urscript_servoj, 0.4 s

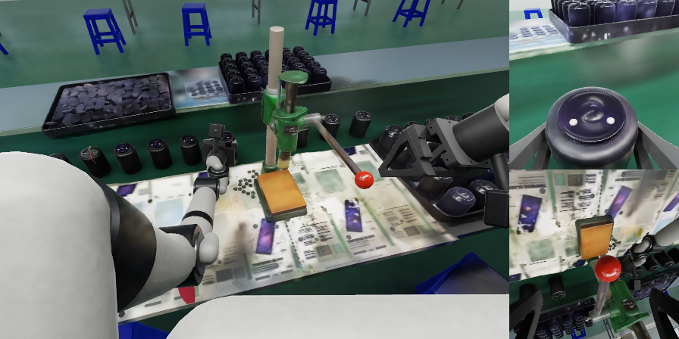R joints -83 95 -76 -133 -66 -50 -7, 340 -179 297, 28 42 -86, -30 89 33, 89. L joints -14 -6 7 -52 -6 -13 -11, 723 156 42, 97 -16 -17, -16 -99 -1, 63. Torso joints 599. Base. Camera 65 60 583, 70 0 -72, 0 -100 0
servoj([-1.4409, 1.6571, -1.3342, -2.3127, -1.1446, -0.8813, -0.1173]) # right
rq_move(3) # right
servoj([-0.2479, -0.1115, 0.1222, -0.9156, -0.1083, -0.2277, -0.1913]) # left
rq_move(77) # left
set_torso([0.599])
set_base([0.000, 0.000, 0.0000])

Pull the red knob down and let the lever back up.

servoj([-1.4418, 1.6571, -1.3338, -2.3148, -1.1446, -0.8824, -0.1173]) # right
rq_move(0) # right
servoj([-0.2481, -0.1118, 0.1226, -0.9141, -0.1090, -0.2232, -0.1930]) # left
rq_move(1) # left
set_base([0.000, 0.000, -0.0005])
